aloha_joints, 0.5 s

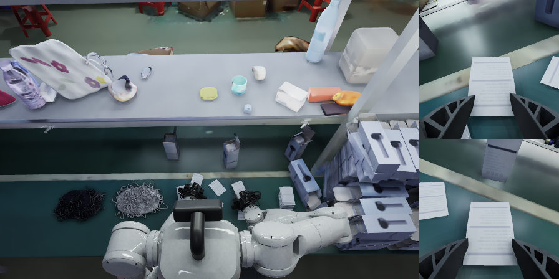R joints -51 -27 -14 -113 60 -4 -50, 358 -188 38, 78 14 -61, 32 -93 20, 51. L joints 103 -81 -59 -101 -2 34 21, 411 59 33, 79 -7 -61, -26 -94 -22, 51. Camera -154 -40 1290, 57 1 -82, 0 -100 -2
[1.803, -1.415, -1.032, -1.756, -0.028, 0.601, 0.373, 0.57, -0.892, -0.477, -0.247, -1.965, 1.046, -0.076, -0.873, 0.57]

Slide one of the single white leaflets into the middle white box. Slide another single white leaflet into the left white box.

[1.583, -1.020, -0.769, -1.897, 0.341, 0.720, 0.216, 0.11, -0.659, -0.324, -0.370, -2.062, 0.405, 0.305, -0.637, 0.12]
